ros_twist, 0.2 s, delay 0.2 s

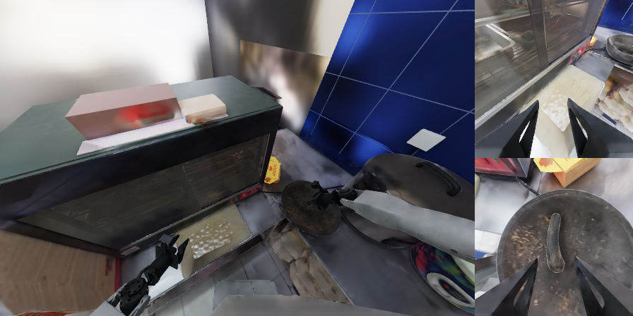R 518 -377 149, 35 35 -87, 62 -78 -6, 60. L 304 309 213, 81 -30 -50, -34 -94 0, 49. Base. Camera 157 61 892, 69 0 -72, 0 -100 0

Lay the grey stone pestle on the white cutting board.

right_twist: {linear: {x: -0.025, y: -0.016, z: -0.001}, angular: {x: 0.00, y: 0.04, z: 0.03}}
right_gripper: {position: 0.063}
left_twist: {linear: {x: 0.000, y: 0.000, z: 0.000}, angular: {x: 0.00, y: 0.00, z: 0.00}}
left_gripper: {position: 0.050}
cmd_vel: {linear: {x: 0.000, y: 0.000}, angular: {z: 0.00}}
